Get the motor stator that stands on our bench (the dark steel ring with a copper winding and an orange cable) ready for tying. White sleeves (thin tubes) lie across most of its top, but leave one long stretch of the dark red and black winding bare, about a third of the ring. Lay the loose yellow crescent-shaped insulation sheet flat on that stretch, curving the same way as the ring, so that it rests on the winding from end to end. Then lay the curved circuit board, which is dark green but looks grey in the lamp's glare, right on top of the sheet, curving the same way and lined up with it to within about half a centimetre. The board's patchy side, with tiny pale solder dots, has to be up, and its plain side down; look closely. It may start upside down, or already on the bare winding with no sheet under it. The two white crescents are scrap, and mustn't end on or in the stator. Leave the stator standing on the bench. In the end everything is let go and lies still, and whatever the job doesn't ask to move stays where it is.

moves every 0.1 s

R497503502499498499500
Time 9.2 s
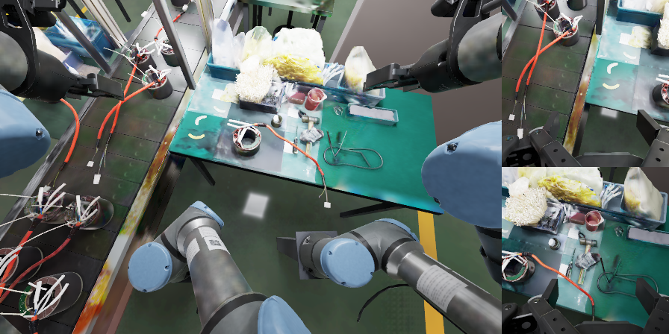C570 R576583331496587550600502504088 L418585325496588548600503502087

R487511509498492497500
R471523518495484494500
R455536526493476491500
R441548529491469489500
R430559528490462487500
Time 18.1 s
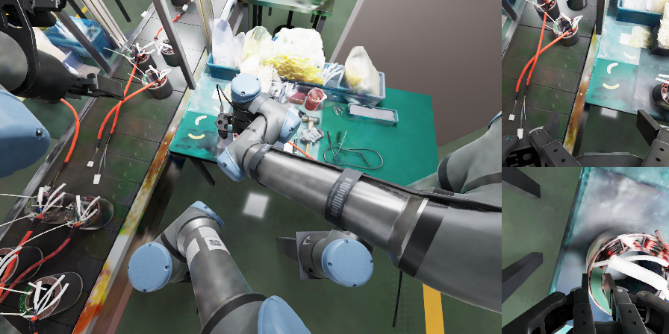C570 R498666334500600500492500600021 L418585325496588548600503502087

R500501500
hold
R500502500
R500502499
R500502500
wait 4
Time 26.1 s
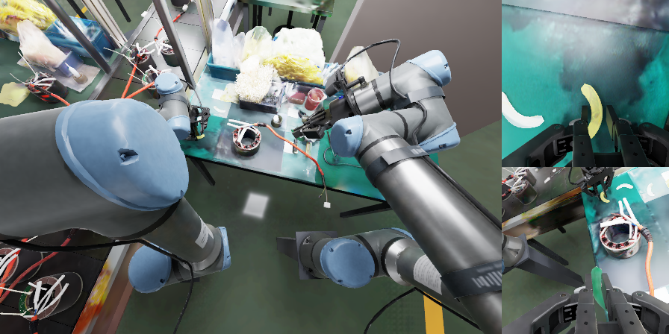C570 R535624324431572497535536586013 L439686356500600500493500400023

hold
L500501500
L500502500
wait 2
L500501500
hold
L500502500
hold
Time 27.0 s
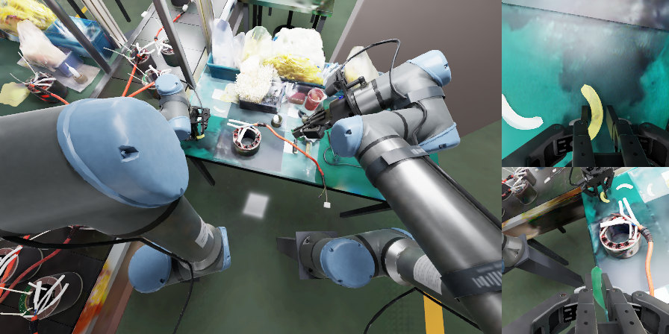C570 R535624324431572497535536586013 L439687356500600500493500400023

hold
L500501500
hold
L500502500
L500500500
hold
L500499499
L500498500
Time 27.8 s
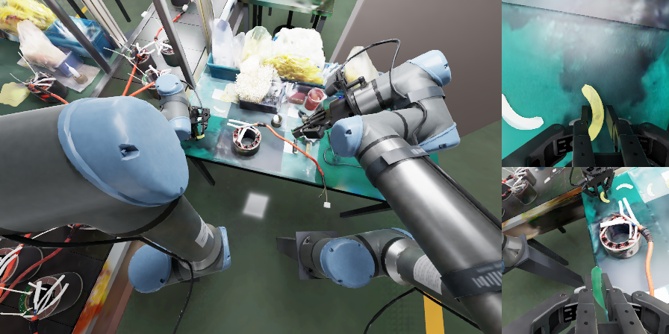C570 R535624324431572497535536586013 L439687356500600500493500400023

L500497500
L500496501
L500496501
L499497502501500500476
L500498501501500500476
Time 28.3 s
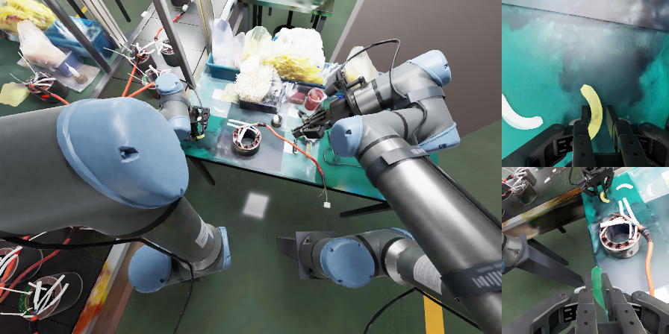C570 R535624324431572497535536586013 L439686356500600500493500400016

L500498501501500500476
L500499500500500500492
hold
hold
hold
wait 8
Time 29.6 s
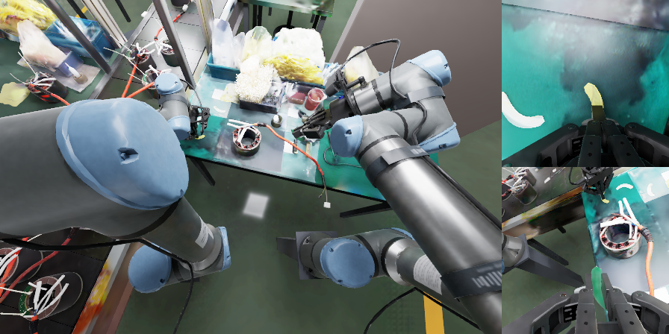C570 R535624324431572497535536586013 L439686356500600500493500400000

L500499500500500500524
L500497499500500500524
L500497499500500500523
L500498499500500500511
hold
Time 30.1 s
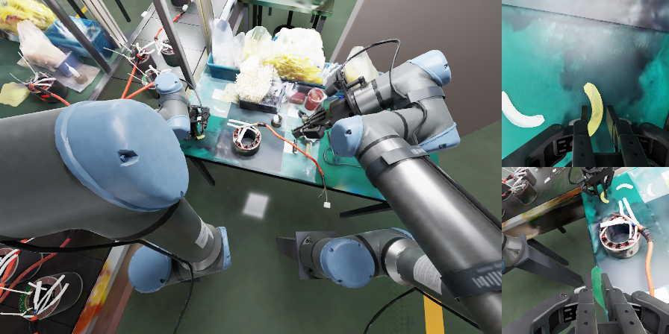C570 R535624324431572497535536586013 L439685356500600500493500400024

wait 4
L499500499
L499501500
L499502500
L500502500
L500503500
L500503500
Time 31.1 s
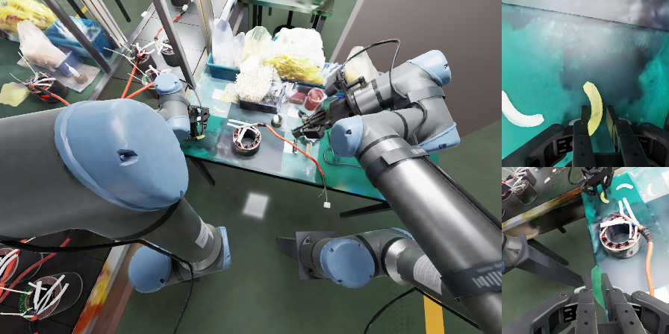C570 R535624324431572497535536586013 L439686356500600500493500400023

L500503500
L500503500
L500503500
L500503499
L500502499
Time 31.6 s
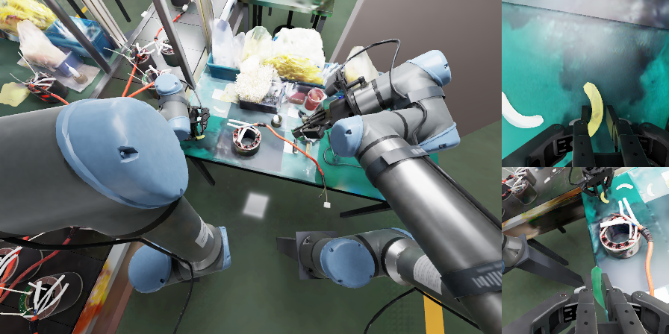C570 R535624324431572497535536586013 L438686356500600500493500400023

hold
hold
hold
hold
L501501500
hold
hold
hold
hold
hold
L500501500
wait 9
L500501500500500500476
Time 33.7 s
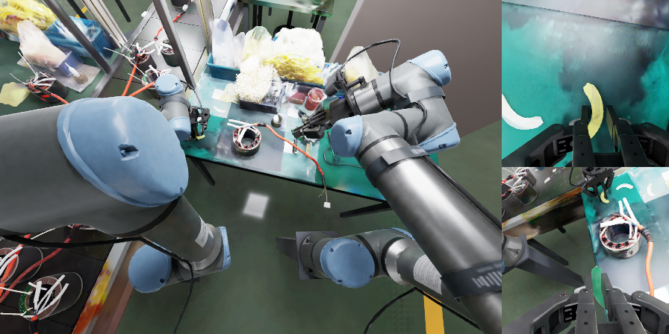C570 R535624324431572497535536586013 L439687356500600500493500400023

L500501500500500500476
L500501500500500500476
L500498498499500500485
L500498499500500500485
L500498499499500500485
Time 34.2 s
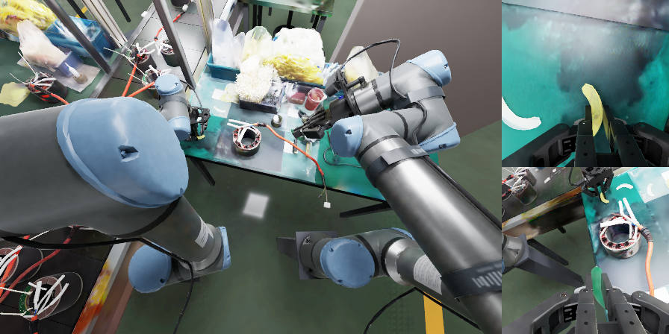C570 R535624324431572497535536586013 L439687355500600499493499400015

hold
hold
hold
hold
L500493500
L500486500
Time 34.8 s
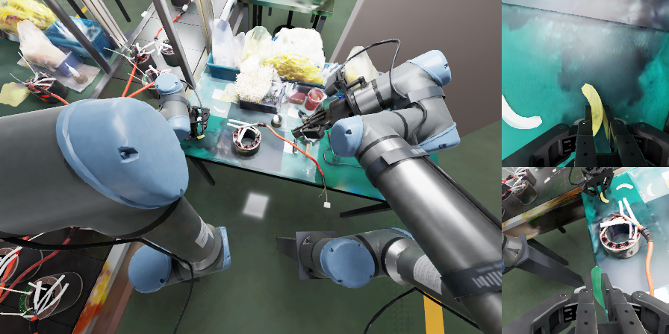C570 R535624324431572497535536586013 L439686355500600499493499400015

L506466498501492500490
L513451497501485500490
L524443494501479500490
L529446493500480500490
L535449491500479500490
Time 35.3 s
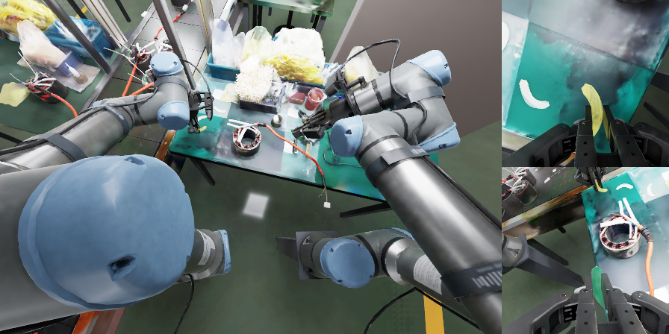C570 R535624324431572497535536586013 L447665353500600499517499402015

L537451491500480500490
L540454489501479500490
L541455489501480500490
L543457488501479500490
L544458488500480500490
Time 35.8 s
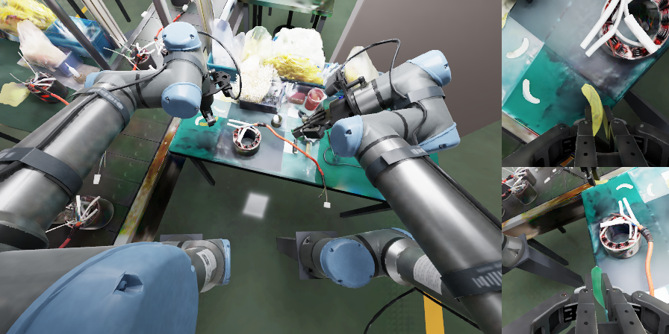C570 R535624324431572497535536586013 L465645348500600500548500412015

L546460487500479500490
L546461487500480500490
L530475492500487500490
L513488496500494500490
hold
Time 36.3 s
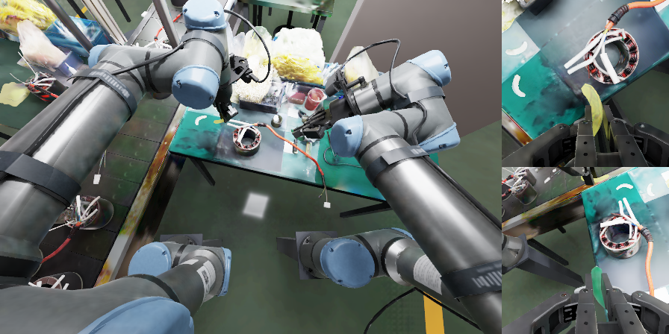C570 R535624324431572497535536586013 L479634344500600499565500424015

hold
hold
L516516499
L553554493
L586589479500498500490
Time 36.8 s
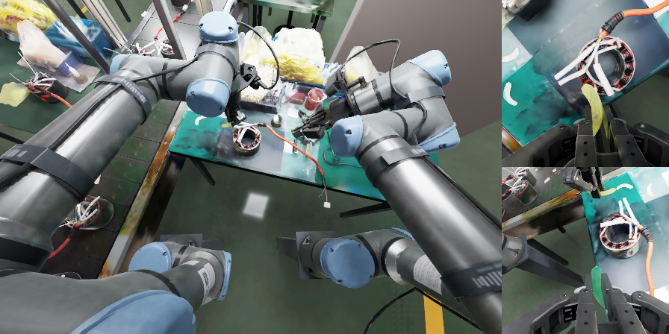C570 R535624324431572497535536586013 L485639344500600500566500425015

L581585472
L543546480
L512514494
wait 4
L500503500
L500505500
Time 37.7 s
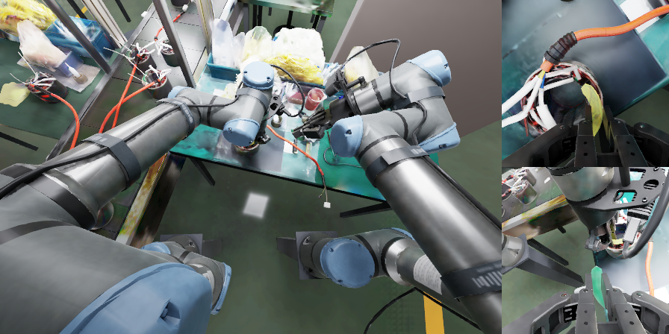C570 R535624324431572497535536586013 L505661337500600500567500426015

L500506500500501500490
L500506500
L500505500
L500505499500501500490
L500504499
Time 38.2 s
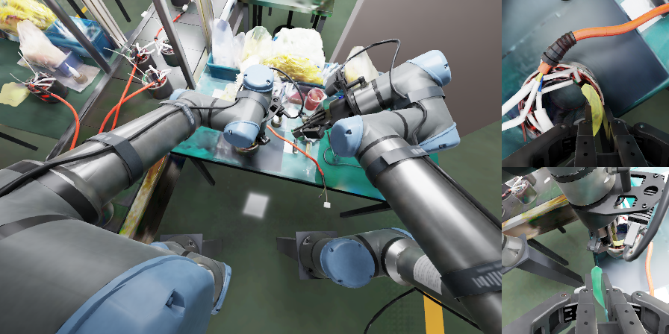C570 R535624324431572497535536586013 L505663337500600500566500425015

L500504499
L501503500
L501504500500501500490
L501503500
L501503500
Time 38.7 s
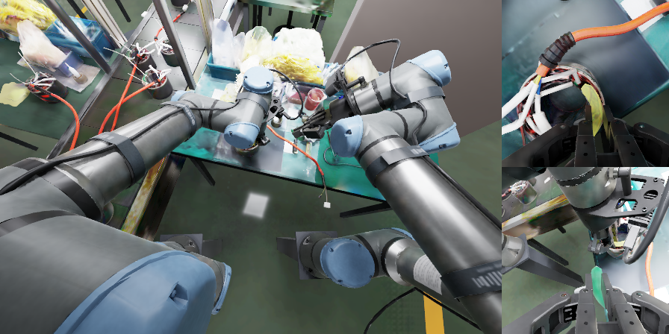C570 R535624324431572497535536586013 L505664337500600500565500424015

L500503499
L500503499
L500503499
L500503499
L500503499
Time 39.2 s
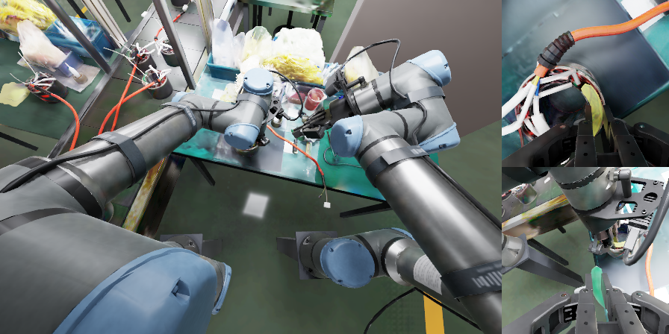C570 R535624324431572497535536586013 L505665337500600500565500424015

L500503499
L501503499
L500503499
hold
hold
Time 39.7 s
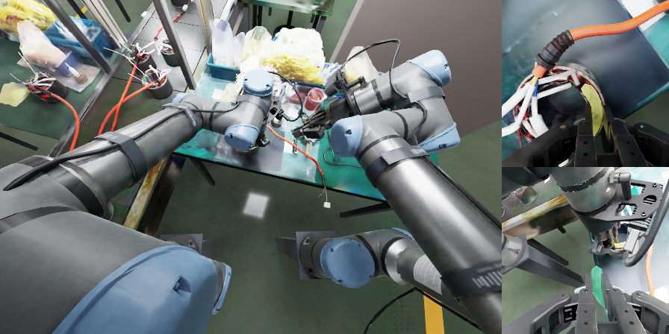C570 R535624324431572497535536586013 L505666337500600500565500424015

hold
L500500499500501500514
L500500500500501500509
L500499500500501500509
hold
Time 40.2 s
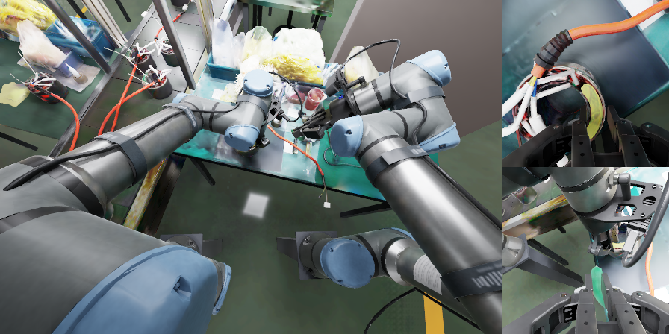C570 R535624324431572497535536586013 L505666337500600500565500424025

L501492500
L501486500
L501470501500500500526
L500459500500500500526
L500467501500500500525
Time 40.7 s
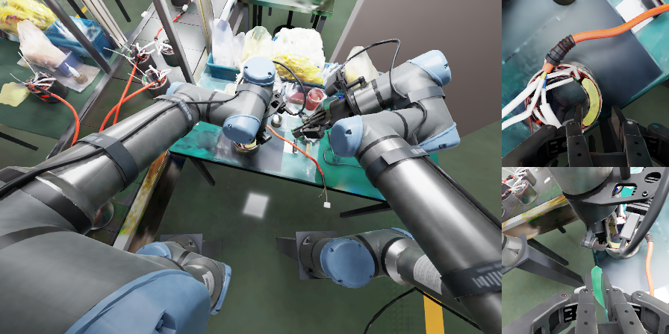C570 R535624324431572497535536586013 L506658337500600500565500424036

L500485500500500500513
hold
hold
hold
R499498501500502502490 L501496501500502496500
R498496503499503504490 L502492501500504492500
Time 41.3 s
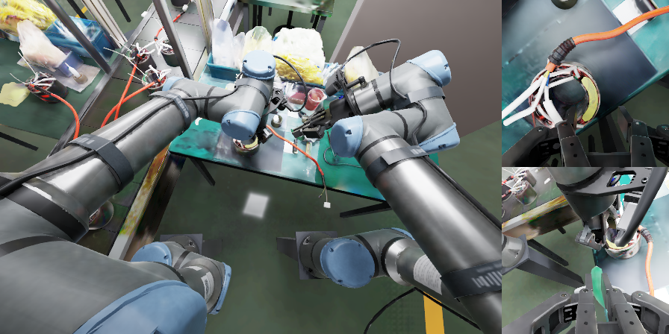C570 R535624325430572498535537586013 L506653337503600499564498423050

R496492505498506508490 L503486501501507486500
R495490507497508510490 L504483501501508483500
R494489508496509511490 L505480501501509480500
R495490508496509511490 L505480501500509480500
R495490507496508511490 L505480500500510480500
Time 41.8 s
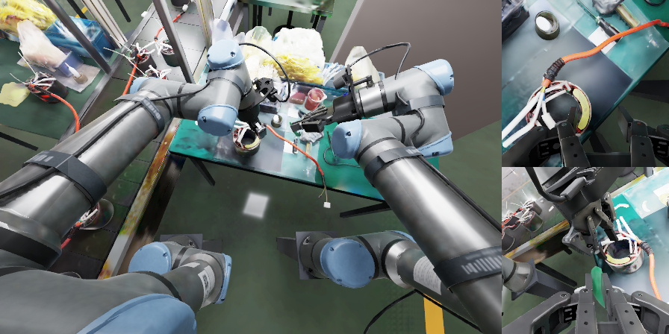C570 R533620328421562503538545581013 L508646338527596498552484416050

R495490507496509511490 L504480501500510481500
R494489507496508511490 L504480501501510481500
R495489508496509511490 L504480501501509481500
R495489508496509511490 L505479501501510480500
R495490508496509511490 L505480500500510480500
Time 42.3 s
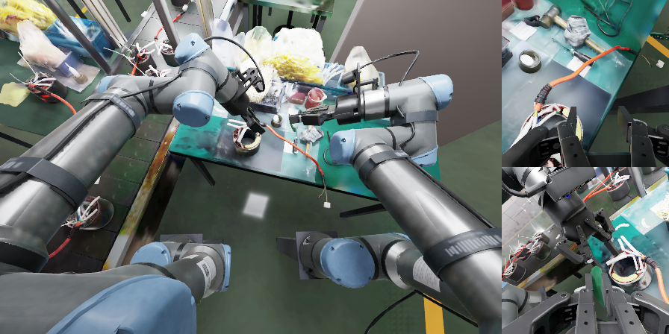C570 R530615331413548511540556572013 L510638338554584492532471410050

R495490507496508511490 L504479502500510480500
R495490507496508511490 L504480502500509480500
R495489507496509511490 L504479502500509480500
R495489508496509511490 L504479501501509480500
R495490508496509511490 L504479502501510481500
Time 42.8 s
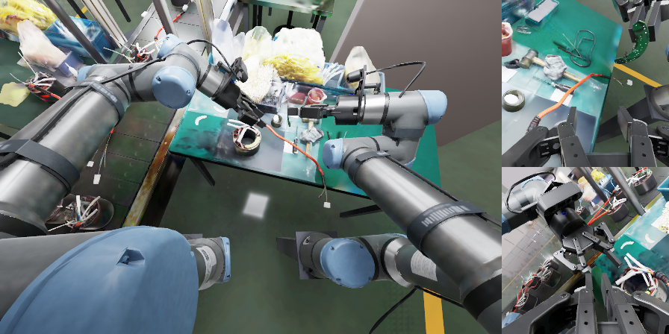C570 R528609335408531522538568563013 L512627338577561482505465407050

R495490508496508511490 L504480502501510480500
R494490507496508511490 L504480502500510480500
R495490507496508511490 L504480501500509480500
R495490507496509511490 L504479501501509481500
R495490508496509511490 L504480502501509481500
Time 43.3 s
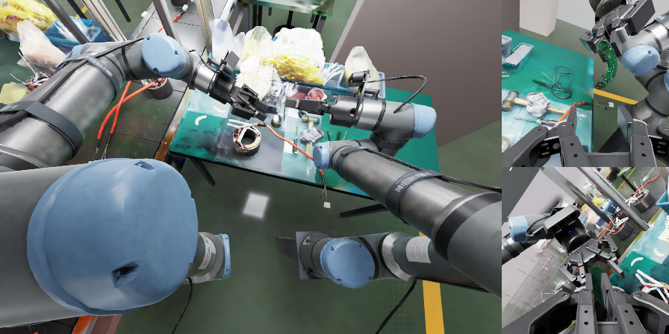C570 R525605338407518532534576555013 L514619339588538470483467407050

R494490508496509511490 L503480502501510480500
R495490508496508511490 L503480502500510480500
R495490508496508511490 L503480501500510480500
R495490508496508511490 L504480501500509481500
R495491507497507509490 L503483501501508483500
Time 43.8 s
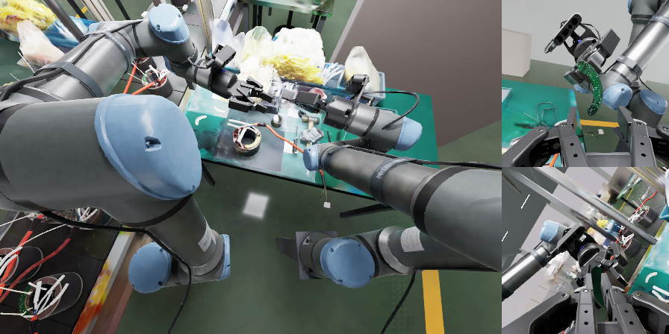C570 R523599342410503544526585545013 L516609340589508456459477412050

R497493505497506507490 L502486501501506487500
R499497503498503504490 L501494500500504493500
L501498499500502497500
hold
hold
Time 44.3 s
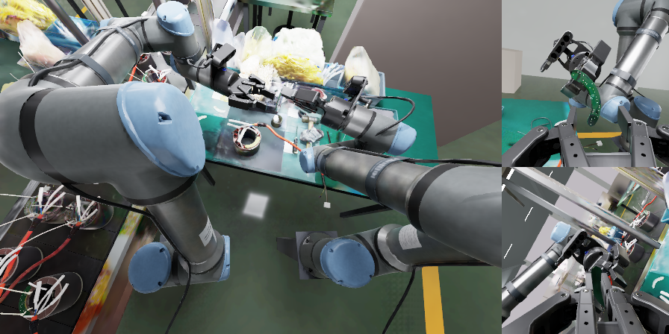C570 R522598343412500548523588543013 L516607340588500452453481414050

hold
hold
L502500499501500499474
L503500498502500499474
L504500498503499498474
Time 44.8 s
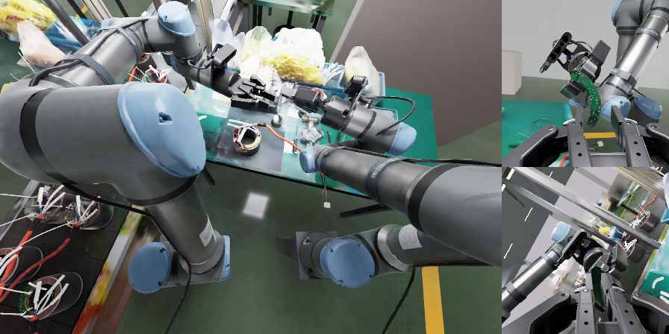C570 R522598343412500548523587543013 L517607339588500452453483414029

L504500498503499499489
L504499498503500498500
L503498497
L503499497502500499500
L502499499
